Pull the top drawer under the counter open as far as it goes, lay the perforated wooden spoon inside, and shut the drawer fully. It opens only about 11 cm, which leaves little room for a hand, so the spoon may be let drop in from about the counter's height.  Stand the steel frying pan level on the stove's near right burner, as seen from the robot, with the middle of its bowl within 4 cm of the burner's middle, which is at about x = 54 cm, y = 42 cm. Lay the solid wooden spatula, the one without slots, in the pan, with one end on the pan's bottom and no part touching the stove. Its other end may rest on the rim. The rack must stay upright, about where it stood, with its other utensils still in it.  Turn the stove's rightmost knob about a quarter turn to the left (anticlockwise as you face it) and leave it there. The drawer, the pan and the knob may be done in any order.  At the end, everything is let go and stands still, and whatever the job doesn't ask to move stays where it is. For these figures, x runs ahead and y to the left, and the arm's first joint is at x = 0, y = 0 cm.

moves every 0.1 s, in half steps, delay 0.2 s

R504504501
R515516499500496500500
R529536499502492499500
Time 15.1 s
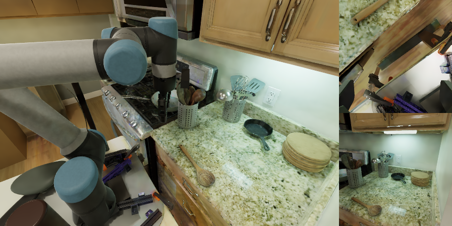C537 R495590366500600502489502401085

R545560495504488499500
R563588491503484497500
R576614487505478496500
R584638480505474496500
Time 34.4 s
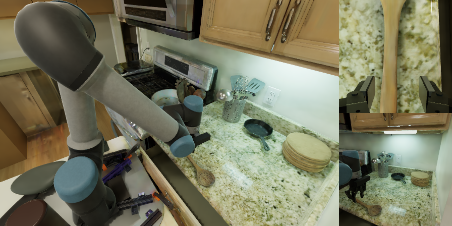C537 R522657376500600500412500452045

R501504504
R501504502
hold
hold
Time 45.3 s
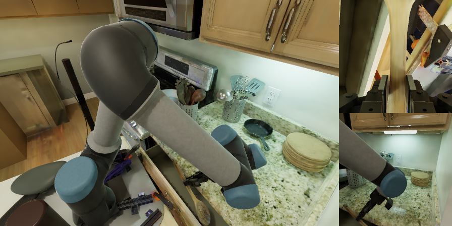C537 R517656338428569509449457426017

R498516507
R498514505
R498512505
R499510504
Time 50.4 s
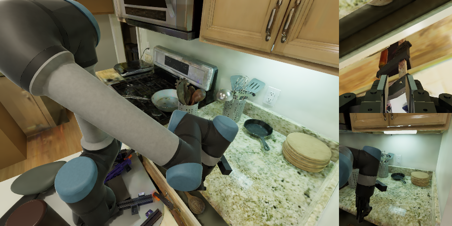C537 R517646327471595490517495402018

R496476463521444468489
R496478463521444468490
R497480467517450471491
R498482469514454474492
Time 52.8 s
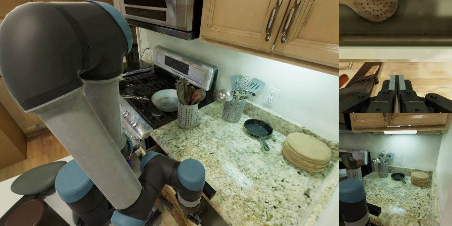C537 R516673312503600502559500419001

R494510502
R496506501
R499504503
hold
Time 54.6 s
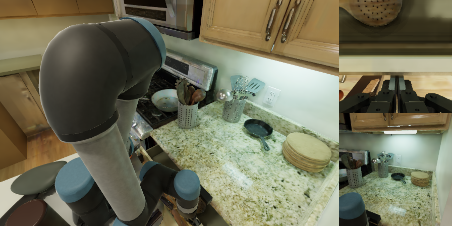C537 R517684315508600506559500419001

R531516521511500483499
R531514521511500483499
R533512523513500483499
R536512524513500481499
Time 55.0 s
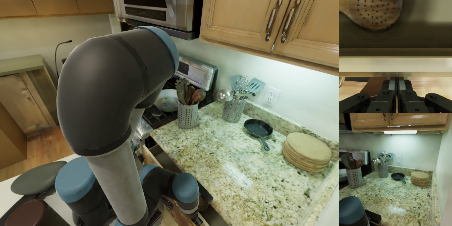C537 R521686318514598511559500419001

R531510521511500483499
R532508521513500483499
R531508521513500483499
R532506521513500483499
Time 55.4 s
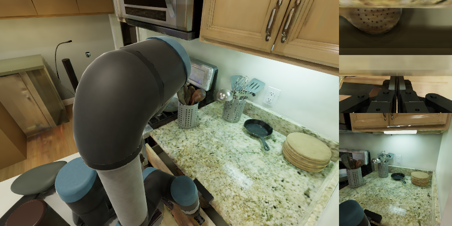C537 R525687320521596515559500419001

R531506521513500483499
R524504515510500486499
R524504513508500487499
R524502513507500489499
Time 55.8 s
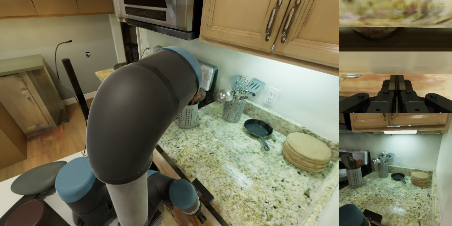C537 R528688323528594521559500419001

R524502513507500489499
R524500513507500489499
R523500511507500489499
R521500512507500489499
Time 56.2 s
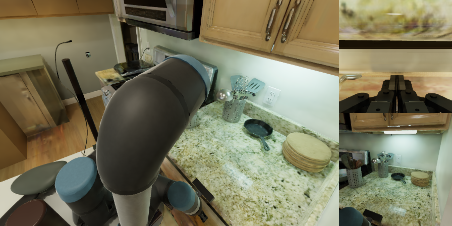C537 R531689325532592524559500419001

R520500510506500492499
R515500507504500492499
R515500506504500494499
R515500506504500494499
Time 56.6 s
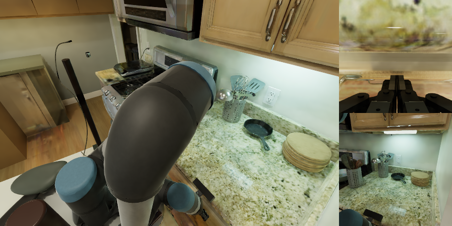C537 R533689327536590526559500419001

R515500506504500494499
R512500504504500494499
R512500504504500494499
R511500502502500495499
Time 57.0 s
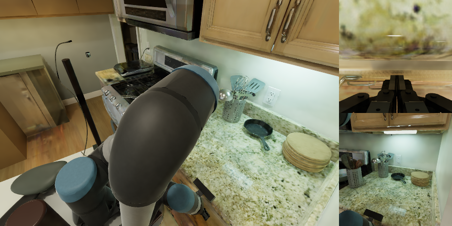C537 R534689328538588528559500419001

R511500502
R510500503
R510498503501500496499
R510498503
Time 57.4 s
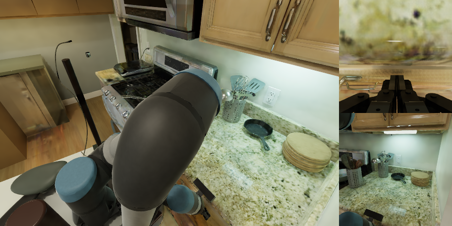C537 R535689328539587529559500419001

R510498503
R511498502501500497499
R512498504
R512498504503500497499
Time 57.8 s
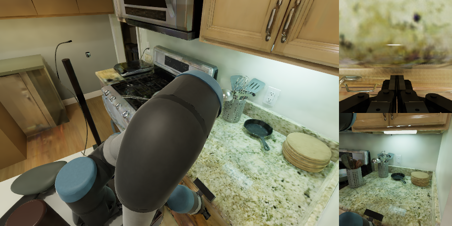C537 R536689329540587529559500419001

R512498504
R510500505
R510500503
R507498502
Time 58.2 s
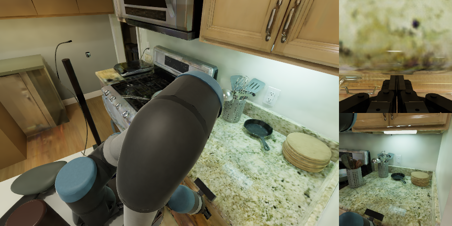C537 R537689329541586530559501419001

R506498500
R504498501
R504498499
R504498499
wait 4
R502500499
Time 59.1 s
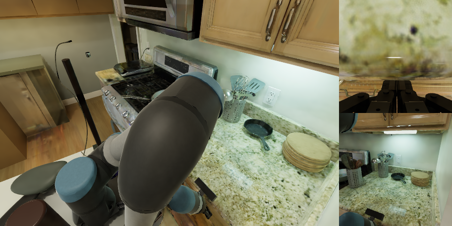C537 R538689330541586531559501419001

hold
R503500501
hold
hold
R503500501
R503500503
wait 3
R501500502
R500500500
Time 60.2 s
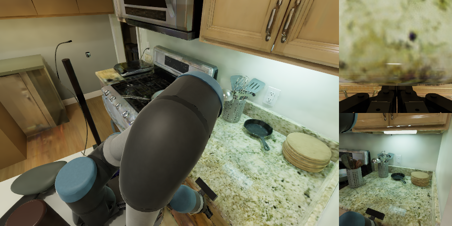C537 R539689330541586531559500419001

hold
R497500499
R497498499
R495498498
R495498498
R480478490494500508499
R464458483488500515499
R444422485481500525499
R430392494476500534499
R422368512471500539499
